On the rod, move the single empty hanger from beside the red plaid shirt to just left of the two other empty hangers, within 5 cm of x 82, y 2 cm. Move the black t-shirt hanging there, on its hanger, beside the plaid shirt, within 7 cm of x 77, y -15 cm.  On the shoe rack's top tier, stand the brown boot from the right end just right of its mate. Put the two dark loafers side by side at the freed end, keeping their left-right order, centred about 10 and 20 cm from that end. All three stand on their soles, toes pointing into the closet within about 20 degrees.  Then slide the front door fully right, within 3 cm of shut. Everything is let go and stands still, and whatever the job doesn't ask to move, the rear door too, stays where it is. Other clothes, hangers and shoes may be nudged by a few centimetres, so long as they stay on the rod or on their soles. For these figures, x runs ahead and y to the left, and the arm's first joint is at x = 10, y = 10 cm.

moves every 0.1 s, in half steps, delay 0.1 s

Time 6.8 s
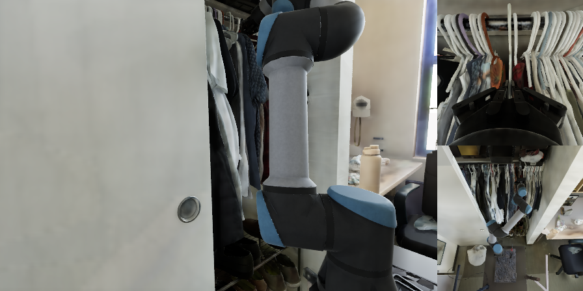C507 R531398524442538572578500562006

hold
hold
hold
hold
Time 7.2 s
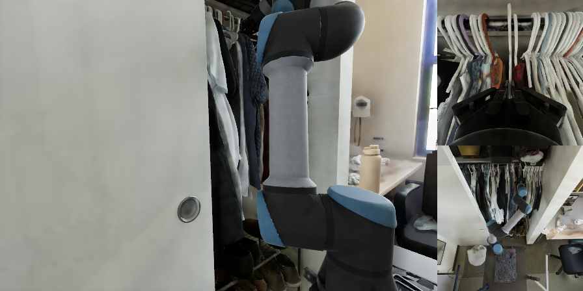C507 R531398524442538572578500562006

hold
hold
hold
hold
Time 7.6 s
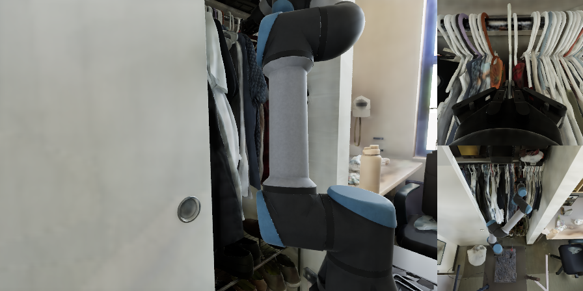C507 R531398524442538572578500562006

hold
R504496492503500501494
R508494487
R516492478505500503494
R520490471
R526484463506500505494
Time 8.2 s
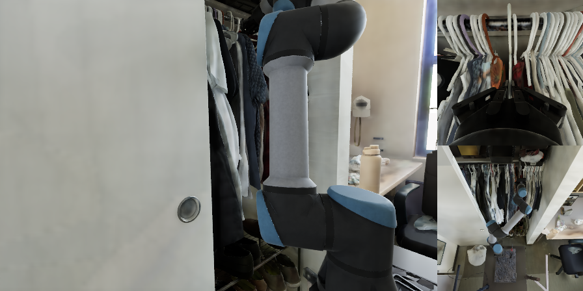C507 R532398522442537573578500562006

R530478455508500506494
R543470436508502506494
R552464419511502507494
R570456388511504507494
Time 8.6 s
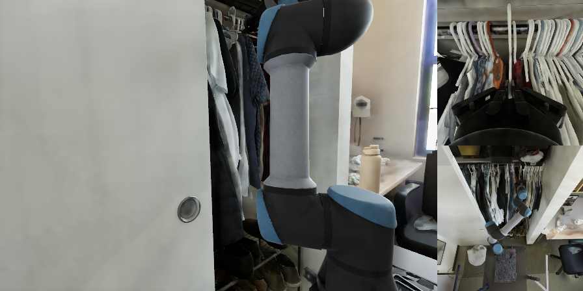C507 R536396517442534574579500562006

R583450361511506507494
R581444335511512507494
R575438316510518505494
R554436303508526506494
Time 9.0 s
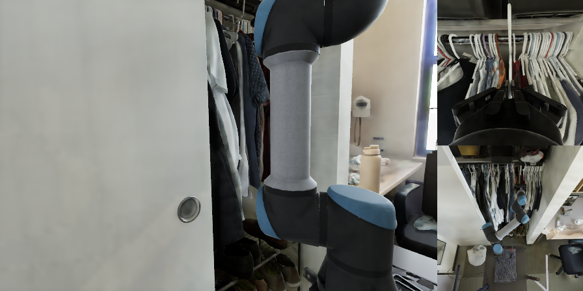C507 R545390502443530577580500560006

R533434295508534504494
R498436298506542505494
R468440303505548503494
R435448317503552501494
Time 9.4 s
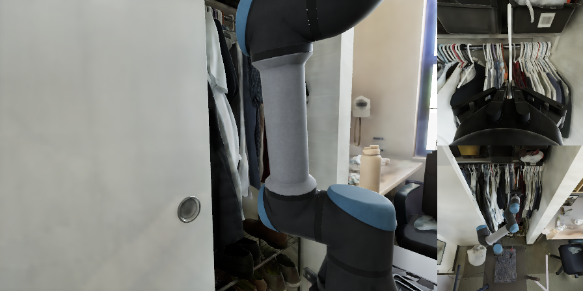C507 R550382478453526584587500549006

R411454329500554500494
R391464343500544500494
R376472352500532500494
R369478363503518501494
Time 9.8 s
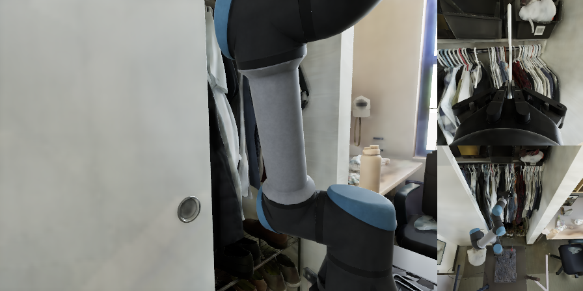C507 R538377456473527593596500528006

R367482370503508501494
R374486384
R381488394
R402494426503494501494
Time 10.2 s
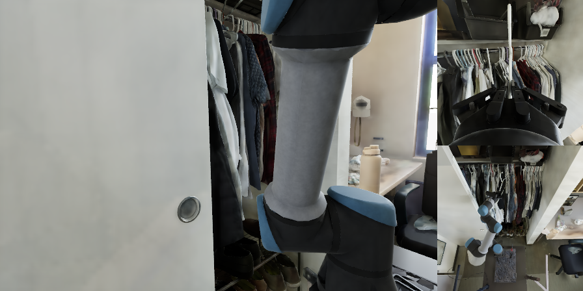C507 R524376442477527593597500524006

R419498450503490501494
R445504492503484501494
R466510525502478499494
R485520567500472500494
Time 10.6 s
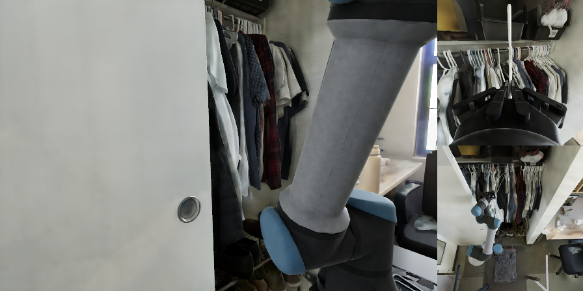C507 R514376436472526592596500529006

R499526599500466500494
R498538635498462501494
R494546661497458499494
R474556680495464497494
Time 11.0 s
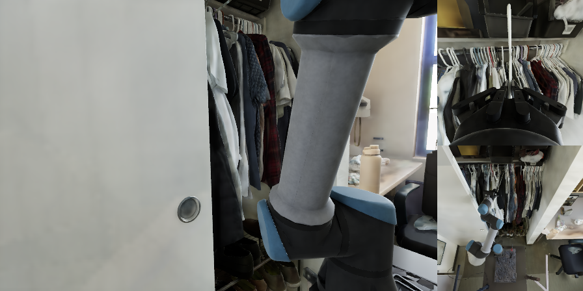C507 R513379448460527587591500542006

R457566691495468497494
R444570689492476496494
R434570684492480496494
R432564659492484496494
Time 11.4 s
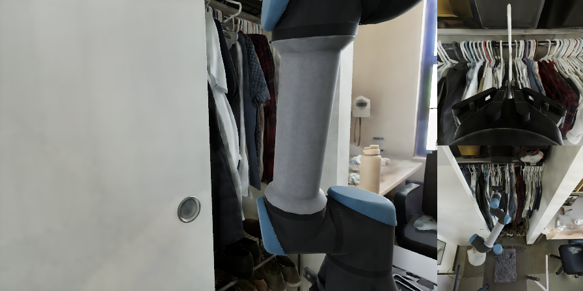C507 R509386468450530582585500552006

R433558634492488496494
R440548604494492495494
R448540581494496494494
R456530562494498495494
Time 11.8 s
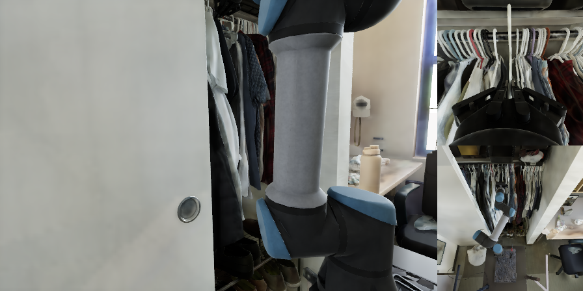C507 R501394485447533578582501557006

R463522549
R467514542
R470510539497500497494
R477512528494500495494
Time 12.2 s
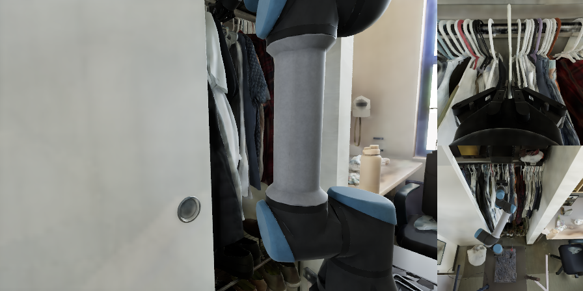C507 R496397492447536577582500557006

R483514520489500493494
R492518507489500491494
R499520496487500492494
R500516494489500493494
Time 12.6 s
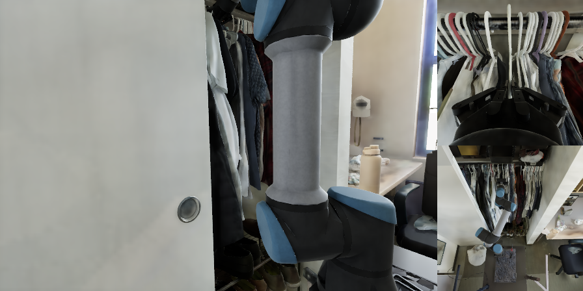C507 R495399494448540575582500557006

R501510496492500496494
R499504498
hold
hold
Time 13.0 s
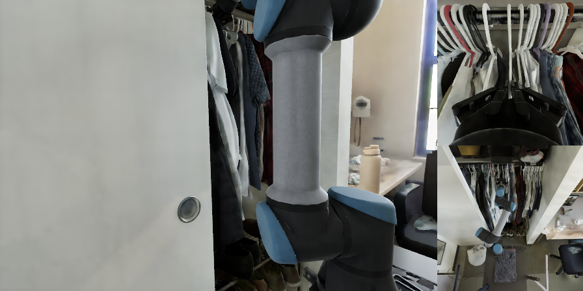C507 R495400493449544574582500557006

hold
hold
hold
hold
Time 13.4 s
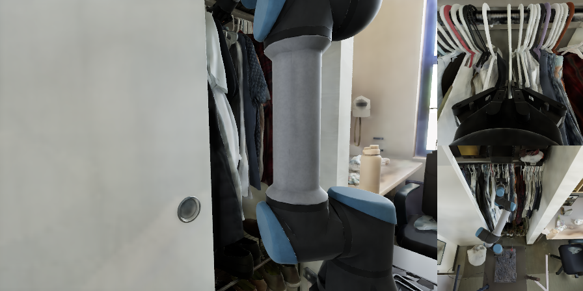C507 R495400493449544574582501557006

hold
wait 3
R502502499502500499514
R502502499500500500514
R501502497500500500514
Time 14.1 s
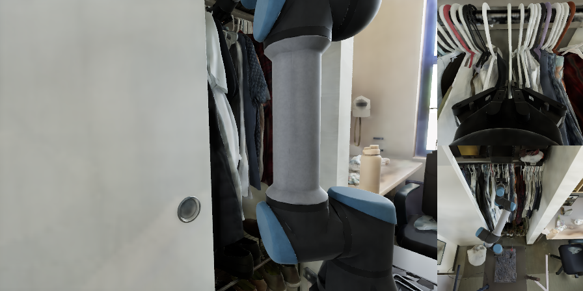C507 R495400494449544574582500557006

R501502497500500500514
R504492492500500500507
R508484487
R517464474
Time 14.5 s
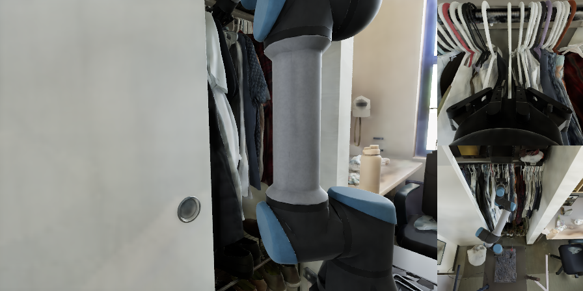C507 R495400493449544574582500557020

R525446459
R516430445502500499505
R507420435503498501505
R486418429504498501511
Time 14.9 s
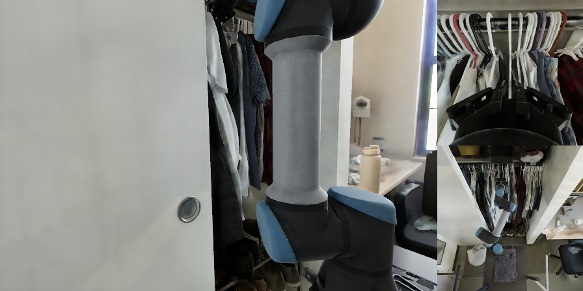C507 R497395489449544574582500557020

R469418426505498503511
R463430436505498503509
R464444446505498503508
R475464466
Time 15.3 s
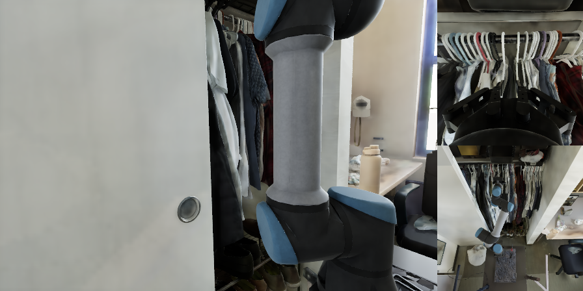C507 R495387482448543574582500557030

R483478480
R490488488
R494494495
R497496499
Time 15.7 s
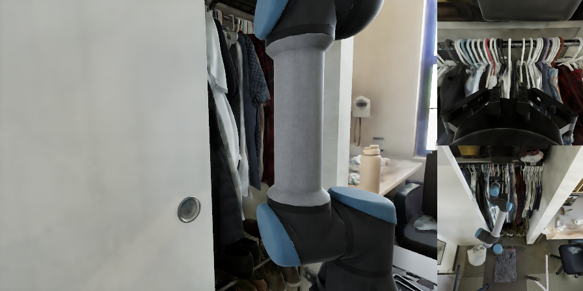C507 R492383478447541574582500558033

hold
hold
hold
hold
